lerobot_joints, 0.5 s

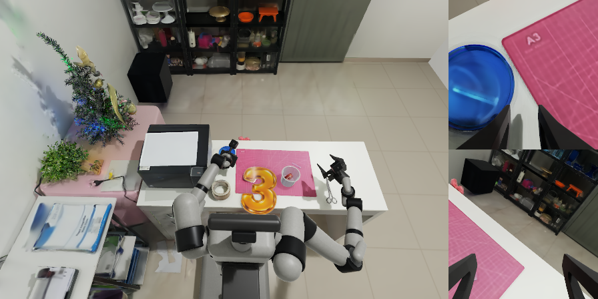R joints 25 61 27 -95 37 -27 -42, 462 -440 198, 87 47 -14, 48 -77 42, 75. L joints -11 10 -25 -93 10 55 -6, 559 31 57, 55 -32 -77, -50 -86 0, 24. Camera -178 29 1232, 56 4 -83, 4 -100 -2
{"right_j1.pos": 25.4, "right_j2.pos": 60.7, "right_j3.pos": 26.8, "right_j4.pos": -94.7, "right_j5.pos": 37.4, "right_j6.pos": -26.9, "right_j7.pos": -42.4, "right_grip.pos": 83, "left_j1.pos": -11.5, "left_j2.pos": 9.7, "left_j3.pos": -24.6, "left_j4.pos": -93.4, "left_j5.pos": 10.2, "left_j6.pos": 55.3, "left_j7.pos": -6.5, "left_grip.pos": 27}

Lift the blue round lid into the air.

{"right_j1.pos": 25.4, "right_j2.pos": 60.7, "right_j3.pos": 26.8, "right_j4.pos": -94.7, "right_j5.pos": 37.4, "right_j6.pos": -26.9, "right_j7.pos": -42.4, "right_grip.pos": 84, "left_j1.pos": -12.2, "left_j2.pos": 10.2, "left_j3.pos": -24.3, "left_j4.pos": -91.6, "left_j5.pos": 9.4, "left_j6.pos": 52.8, "left_j7.pos": -7.9, "left_grip.pos": 27}
